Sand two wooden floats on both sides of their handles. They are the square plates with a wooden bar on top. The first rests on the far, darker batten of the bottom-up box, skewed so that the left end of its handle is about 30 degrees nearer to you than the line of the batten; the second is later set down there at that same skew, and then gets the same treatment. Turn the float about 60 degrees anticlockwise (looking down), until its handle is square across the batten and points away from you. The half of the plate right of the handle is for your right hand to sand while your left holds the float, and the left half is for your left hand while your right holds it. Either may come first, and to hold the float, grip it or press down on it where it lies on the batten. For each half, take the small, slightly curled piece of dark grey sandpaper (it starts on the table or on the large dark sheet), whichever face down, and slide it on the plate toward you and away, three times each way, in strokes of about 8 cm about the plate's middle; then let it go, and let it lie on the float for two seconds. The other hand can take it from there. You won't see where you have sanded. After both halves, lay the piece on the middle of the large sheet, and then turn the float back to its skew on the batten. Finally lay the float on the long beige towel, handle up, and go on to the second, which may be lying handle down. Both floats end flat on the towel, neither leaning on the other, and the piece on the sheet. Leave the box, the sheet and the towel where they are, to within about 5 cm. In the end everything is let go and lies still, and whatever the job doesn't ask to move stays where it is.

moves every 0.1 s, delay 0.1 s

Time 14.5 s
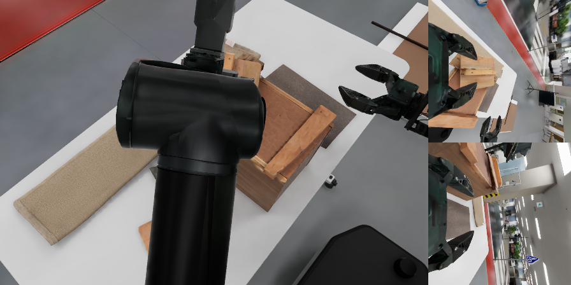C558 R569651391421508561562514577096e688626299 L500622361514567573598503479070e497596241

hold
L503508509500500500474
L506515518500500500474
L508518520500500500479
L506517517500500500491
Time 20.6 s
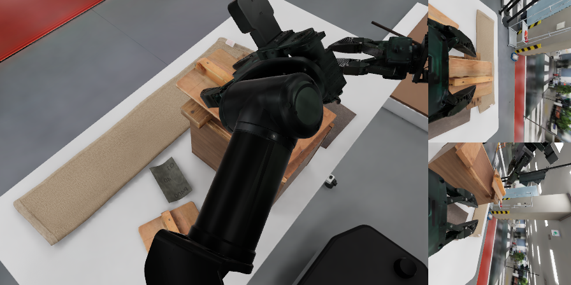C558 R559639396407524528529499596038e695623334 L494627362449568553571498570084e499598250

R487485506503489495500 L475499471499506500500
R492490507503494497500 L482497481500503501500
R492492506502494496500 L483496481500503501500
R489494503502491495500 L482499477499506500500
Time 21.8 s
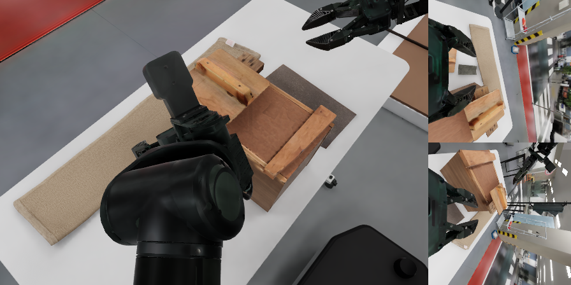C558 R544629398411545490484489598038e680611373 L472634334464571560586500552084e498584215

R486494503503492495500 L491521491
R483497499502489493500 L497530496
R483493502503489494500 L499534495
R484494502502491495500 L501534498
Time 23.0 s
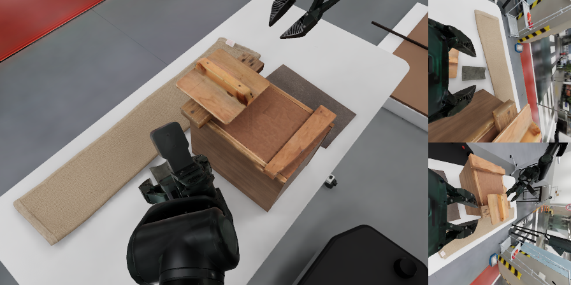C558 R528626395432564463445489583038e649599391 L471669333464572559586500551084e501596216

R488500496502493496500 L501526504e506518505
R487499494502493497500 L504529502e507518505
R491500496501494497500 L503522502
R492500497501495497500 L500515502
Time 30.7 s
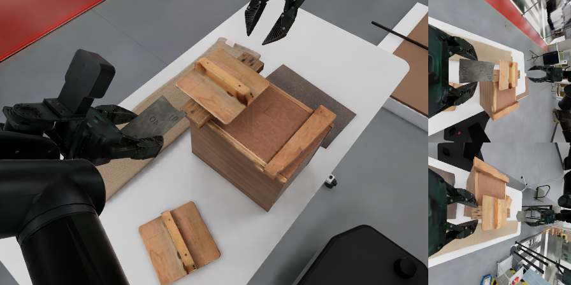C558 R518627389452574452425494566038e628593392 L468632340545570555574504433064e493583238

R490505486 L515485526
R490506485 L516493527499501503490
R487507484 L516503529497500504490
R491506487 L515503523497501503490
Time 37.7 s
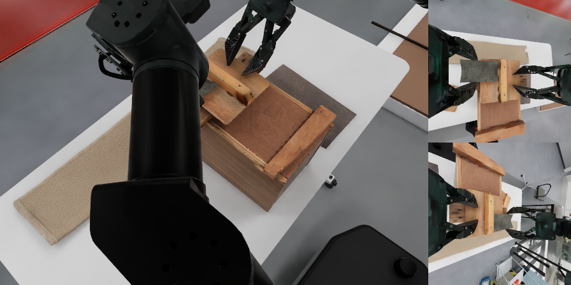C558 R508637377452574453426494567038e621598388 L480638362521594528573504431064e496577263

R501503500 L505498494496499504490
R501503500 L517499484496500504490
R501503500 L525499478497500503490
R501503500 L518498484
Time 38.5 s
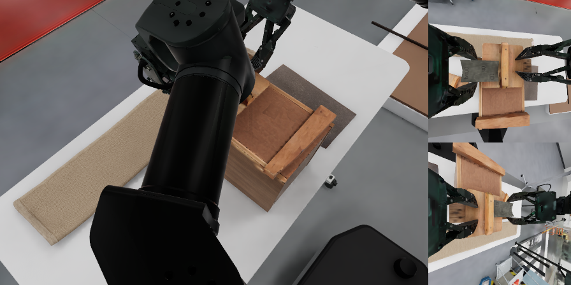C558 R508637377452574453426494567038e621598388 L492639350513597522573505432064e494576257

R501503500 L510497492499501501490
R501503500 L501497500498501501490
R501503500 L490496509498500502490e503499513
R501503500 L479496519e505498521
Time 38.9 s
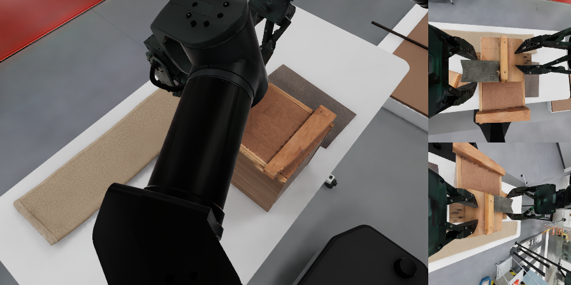C558 R508637377452574453426494567038e621598388 L492639350511598519573505431063e495575258

R501503500 L476496524499499500490
R501503500 L473495523
R501503500 L483496514
R501503500 L486496512499499501490
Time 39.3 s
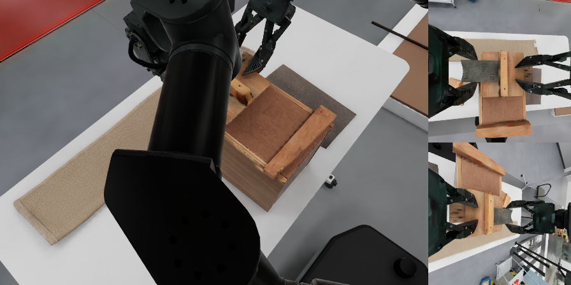C558 R508637377452574453426494567038e621598388 L484639358510598518573505432063e497574267

R501503500 L485496514
R501503500 L486496513499500501490
R501503500 L496497503
R501503500 L506498496
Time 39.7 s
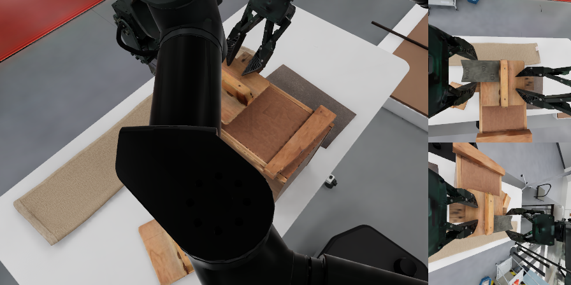C558 R508637377451574453426494567038e621598388 L480639361509598516573505432063e499573271

R501503500 L509498494500500500490
R501503500 L508498496
R501503500 L508498497
R501503500 L508498496500500500490
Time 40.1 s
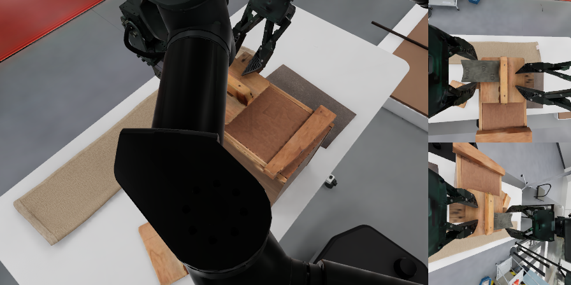C558 R508637377451574453426494567038e621598388 L482639359508598516573505432063e498573270

R501503500 L508499496
R501503500 L507499497
R501503500 L504498498
R501503500 L503498499
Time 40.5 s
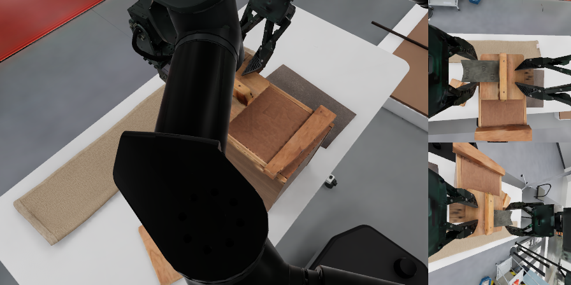C558 R507637377451574453426494567038e621598388 L484639358507599515573505432063e498573268

R501503500 L502498500
R501503500 L501498500
R501503500 L501498500
R501503500 L501498500
R501503500 L501498501
R501503500 L501498501
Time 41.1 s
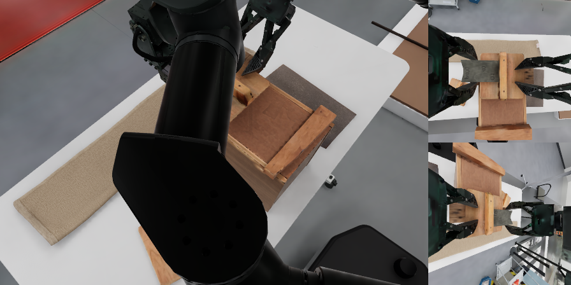C558 R507637377451574453426494567038e621598388 L485639358508599515573505432063e497573268

R501503500
R501503500
R501503500
R501503500
R501503500
R501503500500500500540 L500500500499500500521
R501503500500500500540 L500499500499500500521
R502490499500500499538 L499499500500500501518
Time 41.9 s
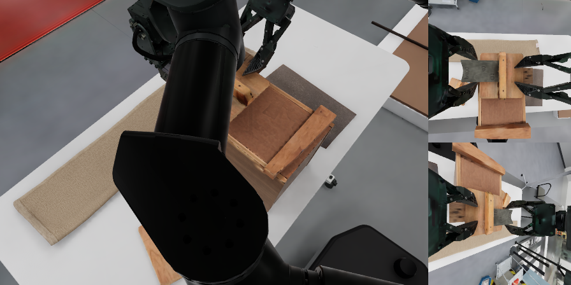C558 R507638377451574453426494567062e620598388 L485638358508599515573504432076e497573268

R501474500500500500521 L499499499500500501508
R494464498500499502510 L494483493
R491465495 L489466487500500499500
R481479486 L489472489504500497500
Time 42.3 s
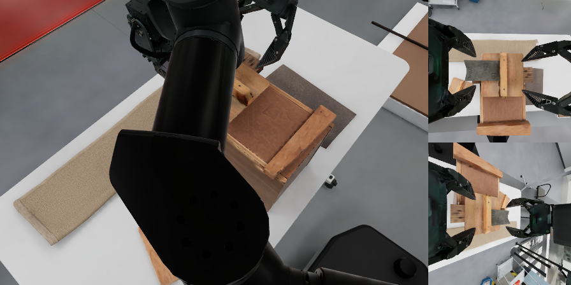C558 R507630376453574452426496567084e618596388 L483632355509599514573504432084e497572266

R473489479 L494487494508500494500
R470497474 L497497495508501492500
R480497484 L499499497505500495500
R480496485 L498498497506500495500
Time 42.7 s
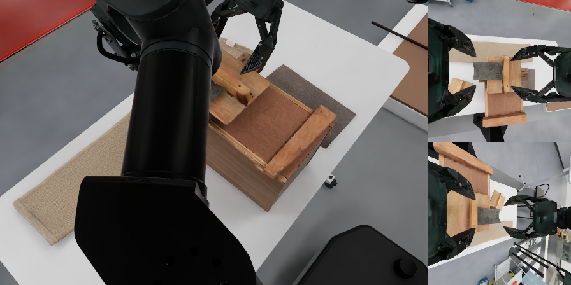C558 R498629367453574452425495566084e609594384 L481629353516596524573505432084e494572258

R476496484 L499498496507501494500
R474496478 L495499494507500494500
R479496484 L498499496505500495500
R489496493 L497499493508500492500
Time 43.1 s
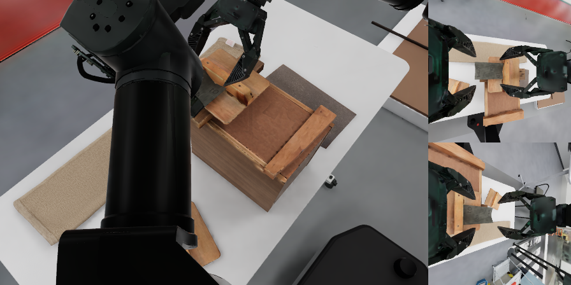C558 R489629361453574452425495566084e603594381 L480628351524592532573505432084e493575251

R496495498 L494499491511501490500
R498495501 L490500487511500489500
R498495501e501493504 L492500490509500491500
R498495501e501492504 L493501492508499493500
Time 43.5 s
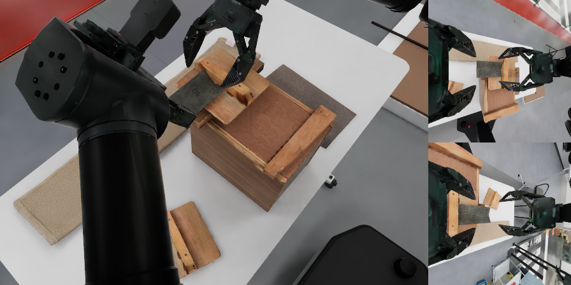C558 R489629360453574452425496567084e601593380 L479627348537582544572505431084e493579243

R499495503 L496501496505499496500
R499496500 L496501495504500496500
R499497499 L497499496505501495500
R499498499 L494500493506499494500
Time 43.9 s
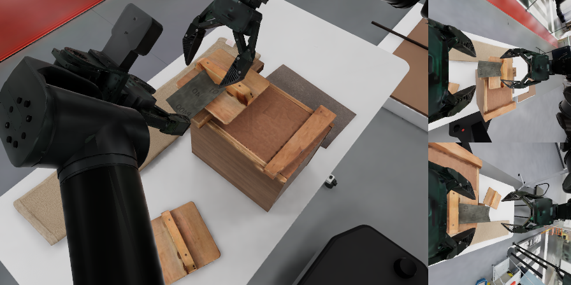C558 R489628360452574452426495567084e601592380 L478627346542575550572506431084e493582239

L495500493506499493500
L496501495503500496500
L498502498
hold
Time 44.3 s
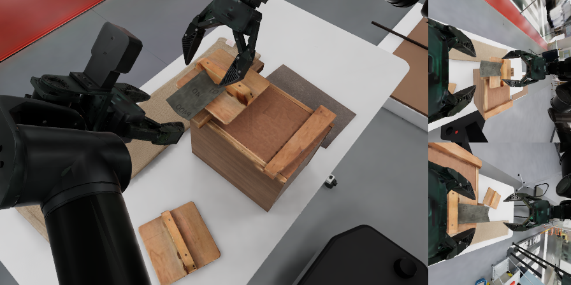C558 R488628360452574452426494567084e601591380 L476627344546570554573505431084e494584237

hold
hold
hold
R498508501504501503500 L499500500500500500460
R497514501506502506500 L500500500500500500460
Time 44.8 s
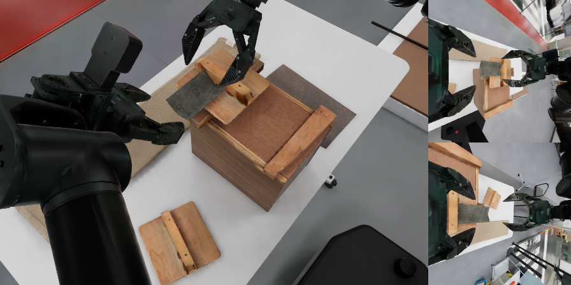C558 R487628361450574455427491567084e602593381 L476627344546570554573505431079e494584237

R499517497505501506500 L500500500500500500460
R500512497503500504500 L500499500500500500478
R500509498 L500499500500500500491
R500508499
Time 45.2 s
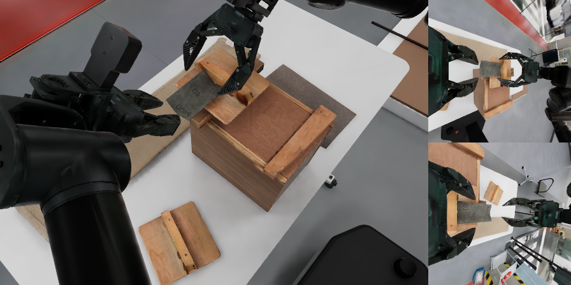C558 R487633361445572459428483567084e606597381 L476627344546570554573505431039e494584237

R501508500
R501509500
R500509501
R500509500e501498501
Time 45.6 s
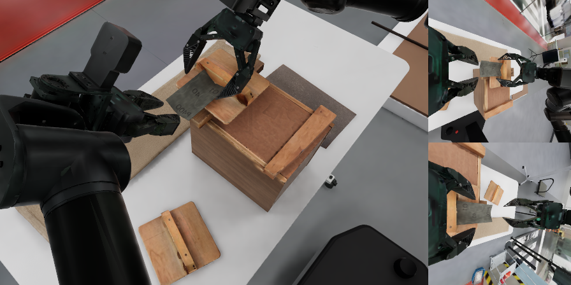C558 R487636360445572459428483567084e606598381 L476627344546570554573505431039e494584237

R500506500e501497502
R501502502
hold
hold
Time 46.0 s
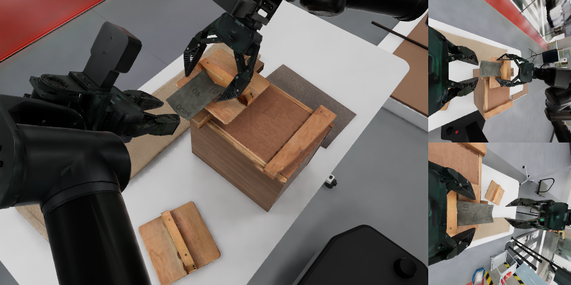C558 R487638360445573459428483567084e606597381 L476627344546570554573505431039e494584237

hold
hold
R500501500500500499470
R500501500500500499470
R500500499500500500474
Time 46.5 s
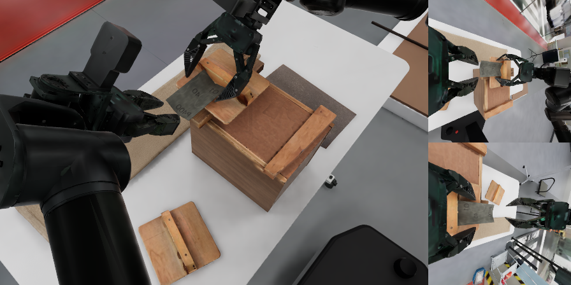C558 R487638361445573459428484567067e606597381 L476627344546570554573505431039e494584237

R500500499500500500487
R500501499500500500491
R500501500500500500491
R500501500500500500491
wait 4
R500485498
R499470496
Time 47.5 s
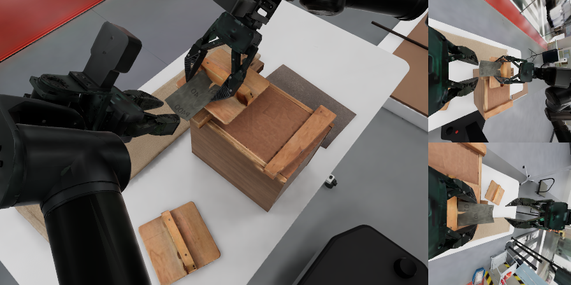C558 R487637361446573459428484567064e606596381 L476627344546570554573505431039e494584237

R498467496
R505475510500500497490
R515486524500500491490
R514488530501500492490
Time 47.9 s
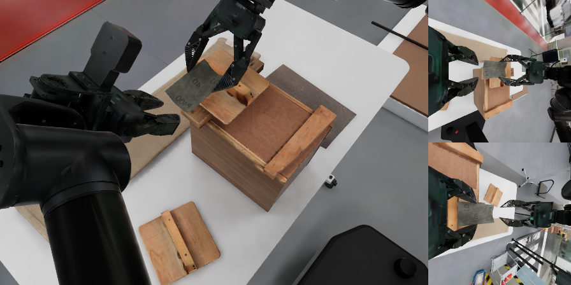C558 R490628363451576458426489566064e605591383 L476627344546570554573505431039e494584237

R514491531501501494490 L509503509
R517495532501500495490 L518505518
R515496529501501496490 L521505519
R516498529 L521507517
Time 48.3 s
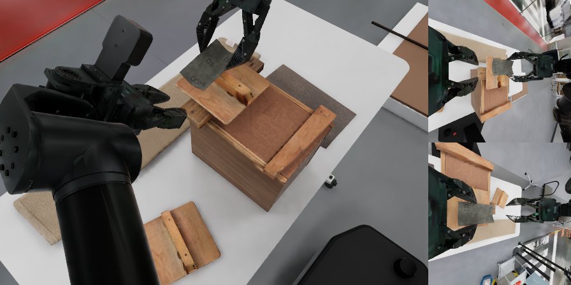C558 R497626374457580459426494567064e607585386 L481628350546570555573506431039e494585239

R518501529 L521508519
R517502529 L521507518
R516503527 L520507517
R516501525 L518507517
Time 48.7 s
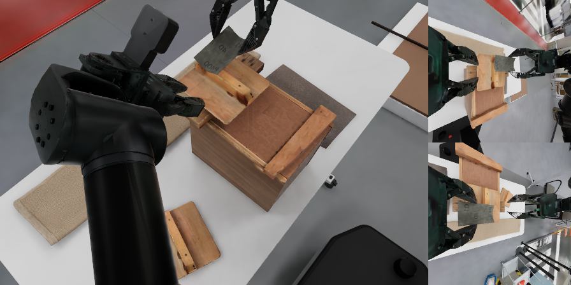C558 R503628384457581459425494566064e612584389 L488630357546570555573506432039e494586243

R515501525 L518507515
R510500517 L513506511
R504505508 L508509506
R500509502 L504512503
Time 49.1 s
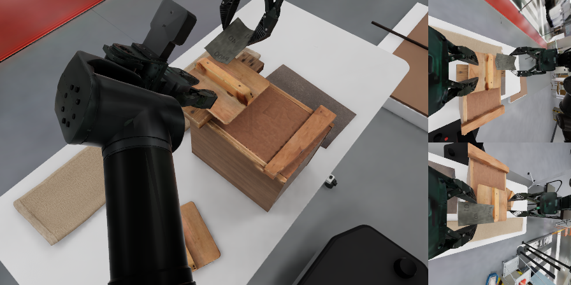C558 R507629391457581459426494567064e615585390 L493631362546570555573506431039e495587246

R498511500 L502513501
R498508500 L501511502
R498507500 L500510501
R498506500 L500509501
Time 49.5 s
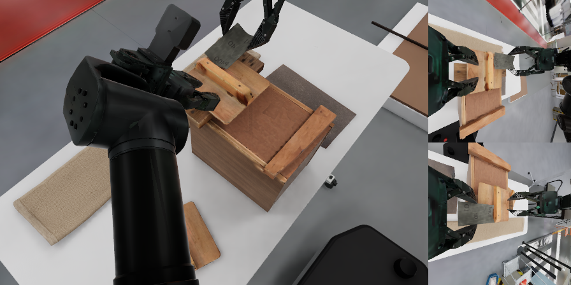C558 R507633391457580459426495567064e615587390 L494635362547570554572506431039e495589247

R498506499 L500510501
R498506499 L500510501
R499504500 L500508501
R499502500 L499505500
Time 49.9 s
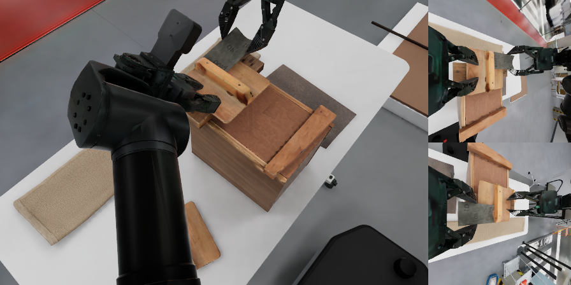C558 R506635391457580459426494567064e615588389 L494637363547570554572505431039e495590247

L499504500
L499504500
L499504500
L499504500
L499503499
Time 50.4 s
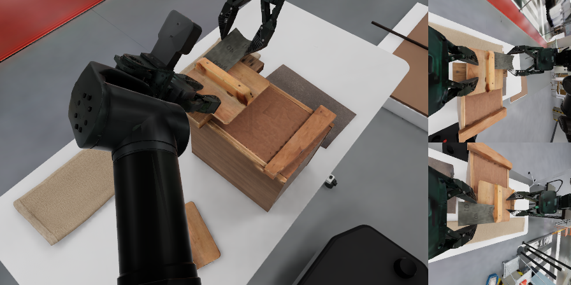C558 R506635391457580459426494567064e615588389 L494637363546570554572505431039e495590248

L500502499
L500502499
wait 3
R504501497501500499490
R508501493502500498490
R518502483502500497490
R525502476503500497490
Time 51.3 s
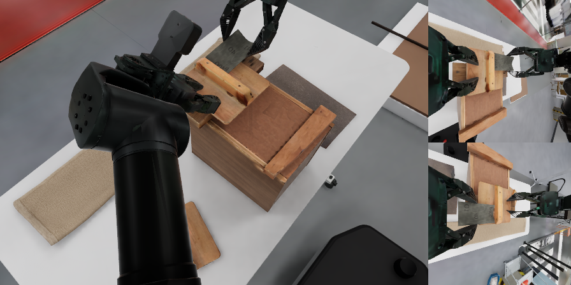C558 R509636389458582462427494568064e618588390 L494637363546570554572506431039e495590248

R518501482
R518500480
R523500478501499499490
R518499483
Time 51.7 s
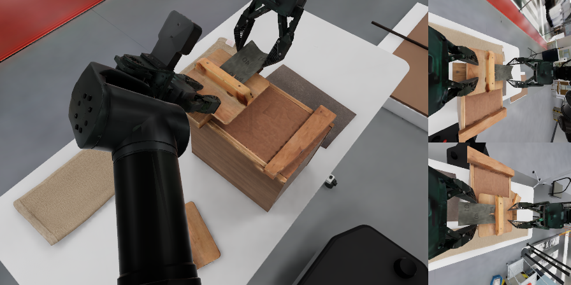C558 R518638381460584464427494568064e624590392 L494637363546570555572506431039e495590248

R510497488501499499490
R509498491
R503497497502500499490
R495497505502500498490
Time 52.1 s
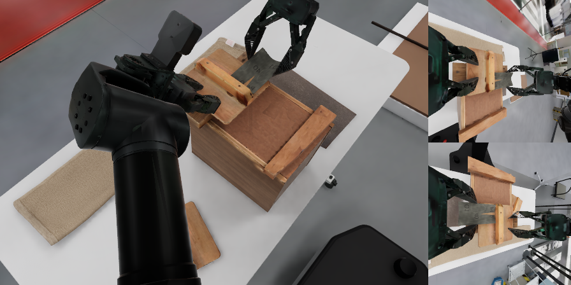C558 R521638377462586465426494567064e626590393 L494637363546570555572506431039e495590248

R483496516
R475496523502500499490
R483496517
R483495517
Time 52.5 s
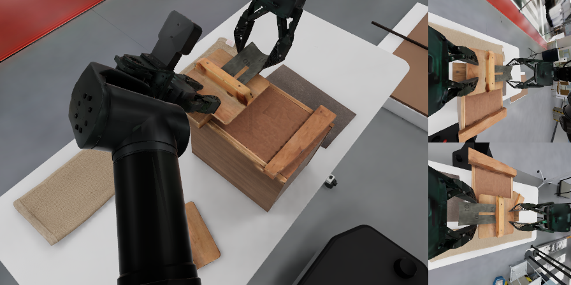C558 R514638384464587467426494567064e619587391 L494637363546570555572506431039e495590248

R478495521501500499490
R483495516
R489496510
R491496509501500499490
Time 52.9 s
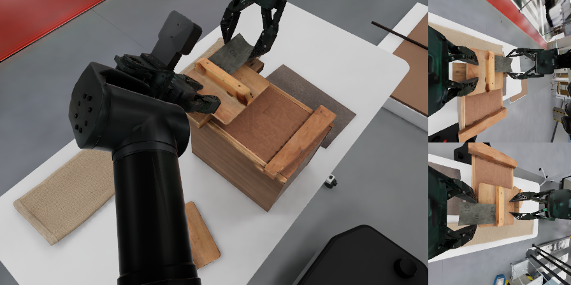C558 R508637390465588468426494567064e612584389 L494637363546570555572506431039e495590248

R498496502503500497490
R506497495504500496490
R517499484504500497490
R525500477503500497490
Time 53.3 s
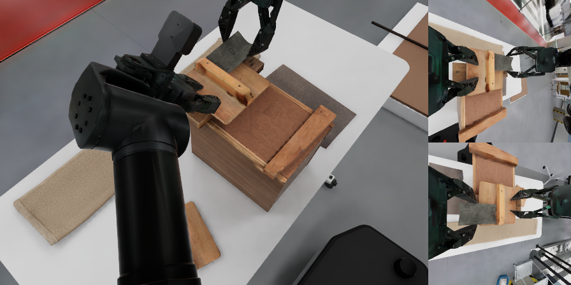C558 R510637389468591473427494568064e612583389 L494637363546570555572506431039e495590247

R518500482
R517499482501499499490
R523500478501500499490
R517499482
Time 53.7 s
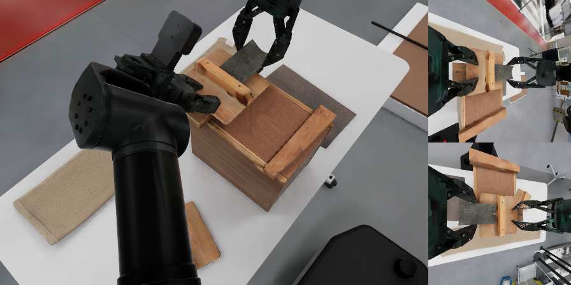C558 R519638381471593476427494568064e617584391 L494637363546570555572506431039e495590247

R510498488501499499490
R509498491
R502497497502499499490e497501499
R495497505502499498490
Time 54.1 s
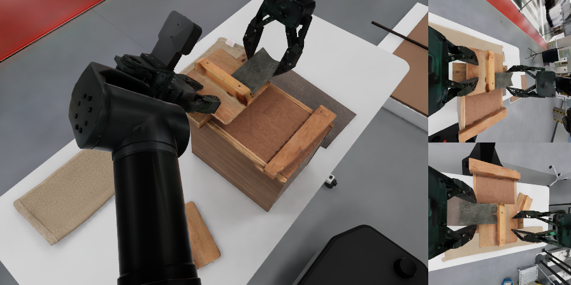C558 R522638378473594478426494567064e618584392 L494637363546570555572506431039e495590247

R483497515502500498490
R475496523
R483496517
R483495517501501499490
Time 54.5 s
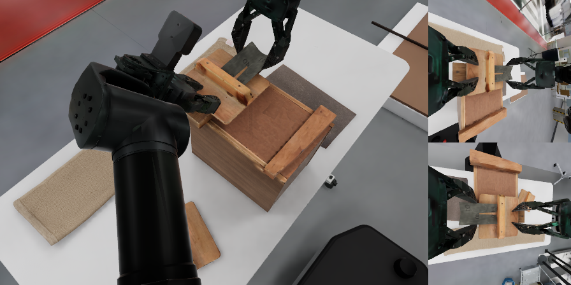C558 R515638385474594479426494567064e612582389 L494637363546570555572506431039e495590247

R478495521
R483495515
R491496511501501499490
R491496508
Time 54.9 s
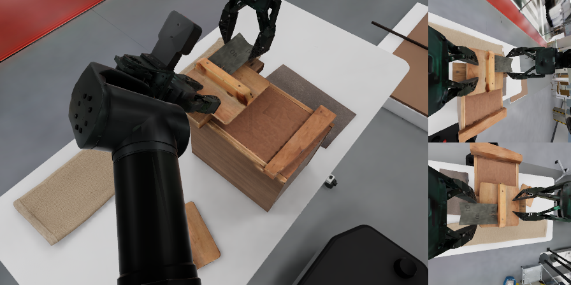C558 R509638390476595481426495567064e606580387 L494637363546570555572506431039e495590247

R497497502503500498490
R506498496504501496490
R517498483504500496490
R524499475503499497490
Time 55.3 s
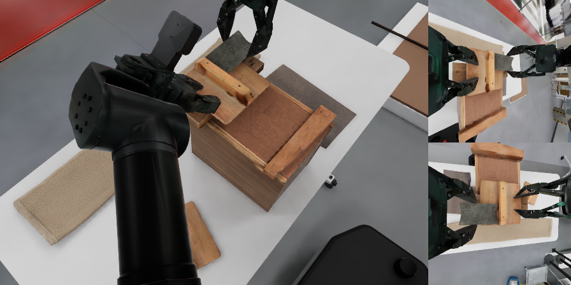C558 R511638389480597486427494568064e605579386 L494637363546570555572506431039e495590247

R517499482
R518500482501499499490
R524500479501500498490
R517500483
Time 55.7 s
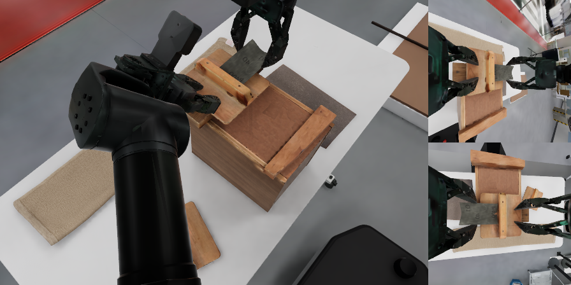C558 R519638382482598488427495568064e609579389 L494637363546570555572506431039e495590247

R510499489501499499490
R510499491
R501498498502499498490
R491497508502499498490
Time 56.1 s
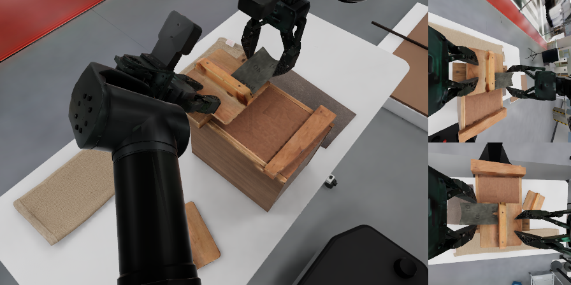C558 R522639379484598490426495567064e610579389 L494637363546570555572506431039e495590247

R480496519502500499490
R475496524502501499490
R474495525
R485496515
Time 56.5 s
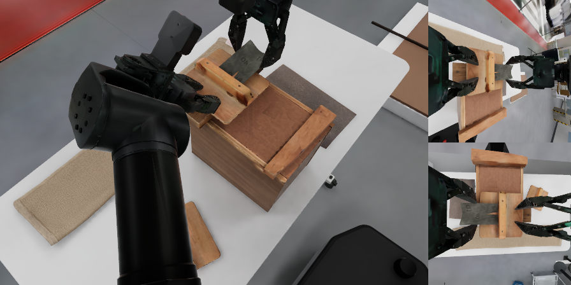C558 R513638387486599493426494567064e604576386 L494637363546570555572506431039e495590247

R488496514501501499490
R485496513
R486496513
R497497503501501499490e495491497
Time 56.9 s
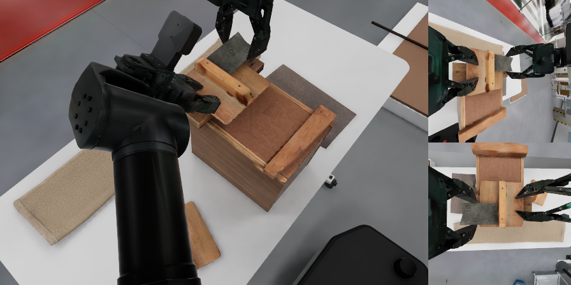C558 R508638392487599494426494567064e598574382 L494637363546570555572506431039e495590247

R504498494e502492502
R506498491
R506498493
R505498493
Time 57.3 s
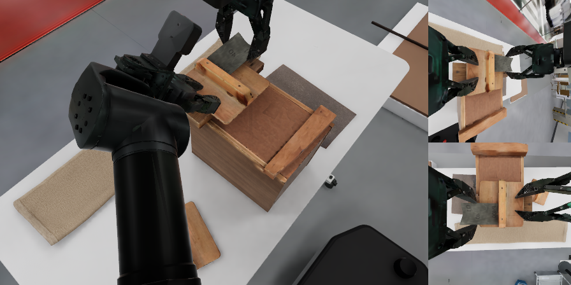C558 R510638390488599495426494567064e598573383 L494637363546570555572506431039e495590247

R504499493500499500490
R504499493
R504499493
R503498496
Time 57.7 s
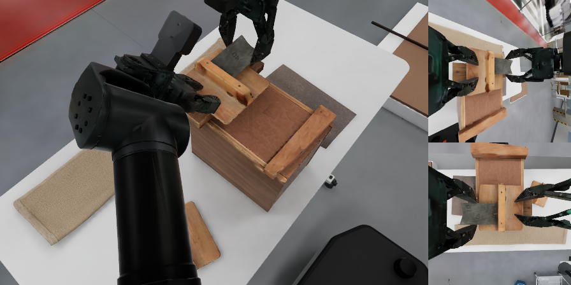C558 R511638388488599496426494567064e600573383 L494637363546570555572506431039e495590247

R501498498
R500498499
R500498499
R500498499
R500498499
R500498499
hold
R500499499500500499521 L500501500500500500509
